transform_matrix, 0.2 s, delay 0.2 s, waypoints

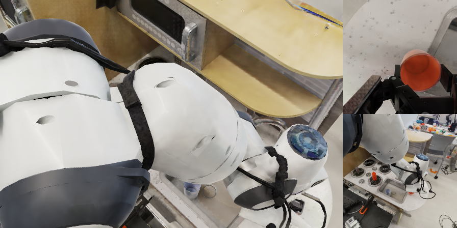R 592 -292 64, -1 0 -100, -40 92 0, 57. Camera 238 -348 898, 37 41 -83, 74 -67 0
matrix: -0.918 -0.398 -0.007 0.592 -0.398 0.918 -0.003 -0.292 0.007 0.000 -1.000 0.064; gripper: 0.057

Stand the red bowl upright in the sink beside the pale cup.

matrix: -0.736 -0.677 -0.001 0.569 -0.677 0.736 -0.004 -0.231 0.004 -0.002 -1.000 0.062; gripper: 0.017
